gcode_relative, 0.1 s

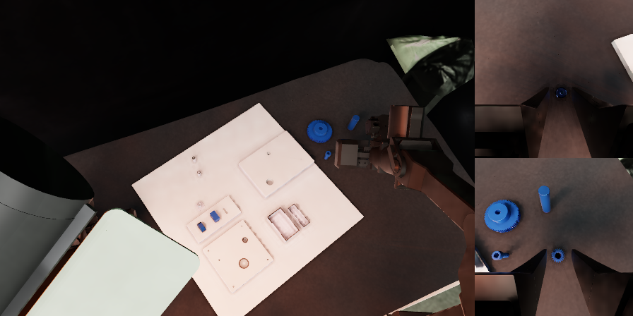R 367 -411 49, 48 -21 -85, -40 -92 0, 32. L 432 216 16, 52 -4 -85, -8 -100 0, 29. Camera 151 -6 778, 39 -14 -91, -36 -93 -1

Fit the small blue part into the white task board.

T1 G91 G1 X0.0 Y0.0 Z0.0 A0.0 B0.0 C0.0 S31.7
T2 G91 G1 X0.0 Y0.0 Z0.0 A0.0 B0.0 C0.0 S2.6
